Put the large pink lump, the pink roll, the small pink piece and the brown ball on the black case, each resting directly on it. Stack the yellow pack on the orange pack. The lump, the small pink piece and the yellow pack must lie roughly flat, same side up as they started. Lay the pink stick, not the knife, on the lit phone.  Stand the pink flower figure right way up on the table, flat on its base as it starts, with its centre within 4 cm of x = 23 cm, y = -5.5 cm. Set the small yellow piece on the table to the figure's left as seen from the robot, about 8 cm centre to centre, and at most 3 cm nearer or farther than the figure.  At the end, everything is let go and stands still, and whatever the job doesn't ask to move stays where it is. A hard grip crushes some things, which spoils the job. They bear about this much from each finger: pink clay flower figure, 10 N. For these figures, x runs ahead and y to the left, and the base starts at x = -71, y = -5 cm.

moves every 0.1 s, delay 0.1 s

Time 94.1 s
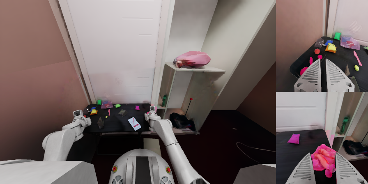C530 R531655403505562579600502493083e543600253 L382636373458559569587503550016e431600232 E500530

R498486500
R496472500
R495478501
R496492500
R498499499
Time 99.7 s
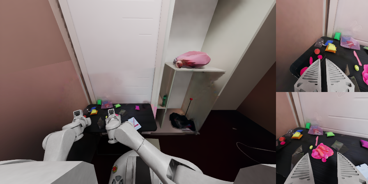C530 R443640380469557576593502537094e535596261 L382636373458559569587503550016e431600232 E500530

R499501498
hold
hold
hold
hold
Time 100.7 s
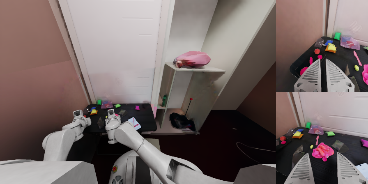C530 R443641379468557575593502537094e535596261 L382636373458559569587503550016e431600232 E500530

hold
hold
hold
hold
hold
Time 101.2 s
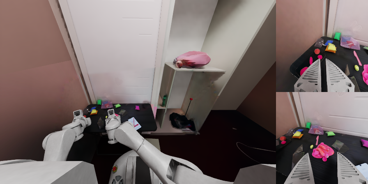C530 R443641379468557575593502537094e535596261 L382636373458559569587503550016e431600232 E500530

done
